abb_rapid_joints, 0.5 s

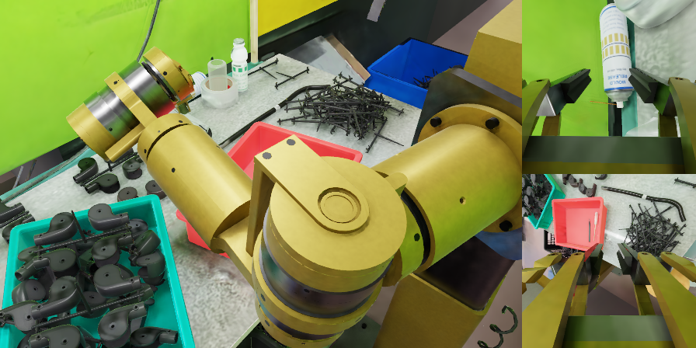R joints 18 58 38 -89 109 114 65, 314 -185 327, 4 39 -92, 36 -87 -35, 24. L joints -9 84 68 -49 6 1 -85, 774 25 48, 71 -43 -56, -62 1 -79, 64. Camera -78 635 670, 48 -56 -67, -76 -65 1
T_ROB_R: MoveAbsJ [17.6,58.3,37.5,-88.6,109.2,114.1,64.9], vmax, fine, tool0;
T_ROB_R: g_MoveTo 24.5;
T_ROB_L: MoveAbsJ [-8.9,84.2,67.6,-48.8,6.4,0.8,-84.6], vmax, fine, tool0;
T_ROB_L: g_MoveTo 64.1;

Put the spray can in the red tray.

T_ROB_R: g_MoveTo 25.1;
T_ROB_L: MoveAbsJ [-5.7,85.2,66.6,-42.6,5.8,-2.4,-83.5], vmax, fine, tool0;
T_ROB_L: g_MoveTo 64.7;
